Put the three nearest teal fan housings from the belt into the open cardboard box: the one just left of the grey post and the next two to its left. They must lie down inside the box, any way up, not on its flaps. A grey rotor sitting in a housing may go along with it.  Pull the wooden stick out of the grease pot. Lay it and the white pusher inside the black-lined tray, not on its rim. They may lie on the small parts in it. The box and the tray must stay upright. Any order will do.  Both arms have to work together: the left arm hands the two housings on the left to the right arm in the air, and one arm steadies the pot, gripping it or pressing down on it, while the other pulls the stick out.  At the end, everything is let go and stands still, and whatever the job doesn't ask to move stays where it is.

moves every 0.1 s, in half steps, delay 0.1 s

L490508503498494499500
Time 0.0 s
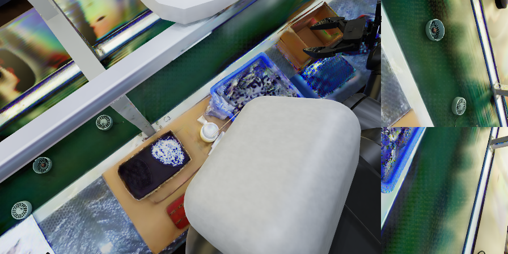C578 R602661367423556531539503592093e624644268 L389664196488559580599498516092e480643149

L480514507497490498500
L458532519492478497500e490492493
L439544524488468493500e480496500
L430560530483462490500
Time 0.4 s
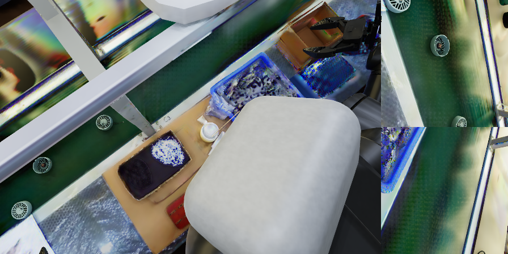C578 R602661367423556531539503592093e624644268 L382669197479562575595496530092e479643150

L414562538484456491500
L411564546484456491500
L409564544484454491500
L414560545486456492500
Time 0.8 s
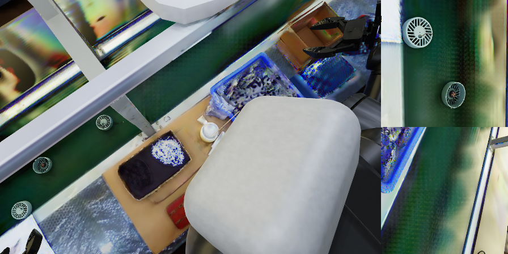C578 R602661367423556531539503592093e624644268 L364683202461573556579496561092e469645159

L415558546487458490500
L430548540489466492500
L441538536492472494500
L462526524495480496500
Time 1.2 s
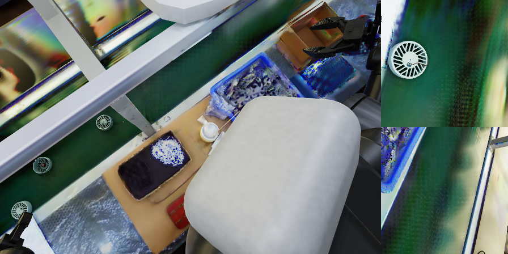C578 R602661367423556531539503592093e624644268 L348694208452580535558500581092e456646176

L480518520498488496500
L491508508500494497500
L498504506
hold
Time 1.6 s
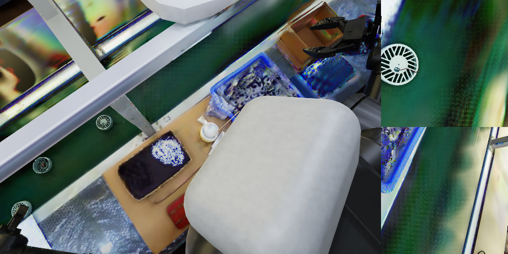C578 R602661367423556531539503592093e624644268 L344697211451582530552500586092e452645184

hold
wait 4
L493510502
L486520505
L476544512
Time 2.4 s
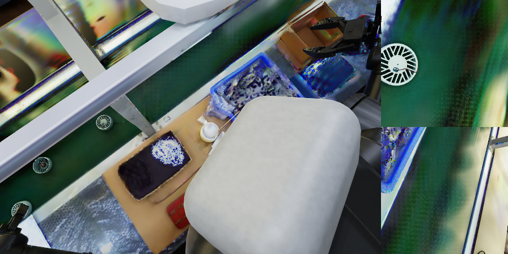C578 R602661367423556531539503592093e624644268 L343698211451582530552500586092e452645185

L467562518
L476564519
L481554516
L487540510
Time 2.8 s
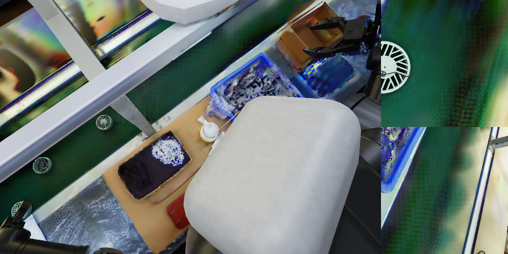C578 R602661367423556531539503592093e624644268 L337709214450582530552500586092e448643190

L492528507
L494510501
hold
L497496498
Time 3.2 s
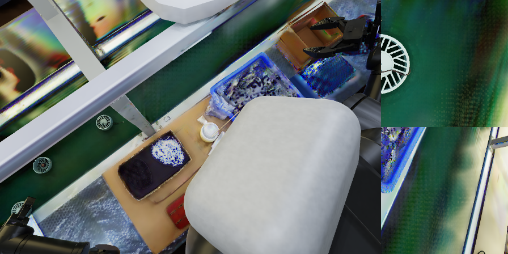C578 R602661367423556531539503592093e624644268 L336715215451582530552499586092e447642192

L497496498
L497496498
L497496498
hold
hold
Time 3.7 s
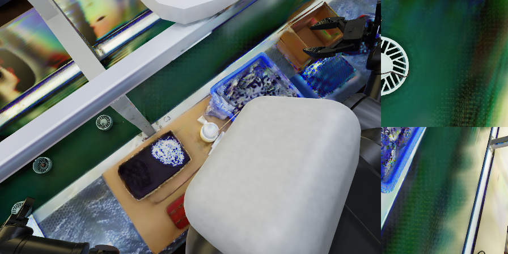C578 R602661367423556531539503592093e624644268 L336714215451582530551500586092e447642191

hold
hold
L500500500500500500461
L500500500500500500461
L500500500500500500466
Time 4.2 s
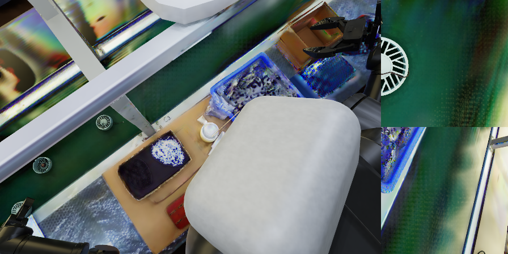C578 R602661367423556531539503592093e624644268 L336714215451582530551500586080e447642191

L500500500500500500482
L500502500500500500491
L502502501500500500491
L502500501498500499491
L507486498502502497490
